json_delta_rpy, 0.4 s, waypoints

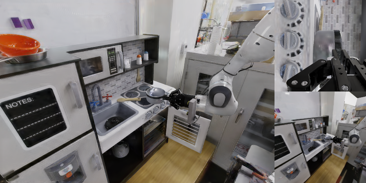R 621 -120 311, 94 34 -7, 6 3 100, 12. Camera 221 451 732, 66 -58 -48, -67 -74 -4

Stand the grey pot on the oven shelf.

{"arm": {"position": {"x": -3.2, "y": -0.2, "z": 29.1}, "rotation": {"roll": 0.3, "pitch": -0.3, "yaw": 0.0}, "grip": 0.00}}
